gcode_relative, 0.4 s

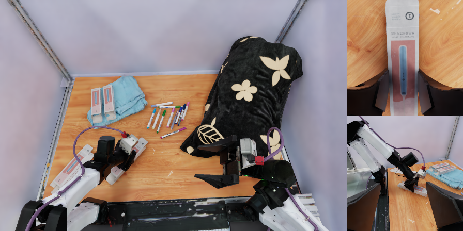R 127 -69 335, 15 96 24, 99 -15 -2, 81. L 236 214 21, 49 -43 -76, -65 -76 1, 48. Camera -34 21 902, 49 -2 -87, -2 -100 1

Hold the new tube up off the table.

T1 G91 G1 X0.0 Y0.0 Z0.0 A0.0 B0.0 C0.0 S81.6
T2 G91 G1 X1.8 Y-1.6 Z9.5 A0.0 B0.2 C0.2 S38.1
